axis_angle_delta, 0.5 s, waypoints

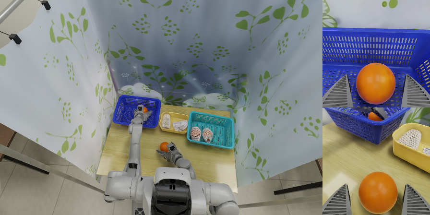R 355 23 41, 59 39 -71, 55 -84 0, 119. L 658 220 45, 73 -1 -68, -2 -100 0, 119. Camera -88 44 1333, 52 2 -85, 6 -100 2

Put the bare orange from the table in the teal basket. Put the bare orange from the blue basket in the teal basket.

right position: 0.0 -0.1 -0.2; rotation: -0.43 0.53 -0.73 0.2; gripper: 11.6
left position: 0.0 0.1 0.0; rotation: 0.80 -0.02 0.60 0.2; gripper: 11.7
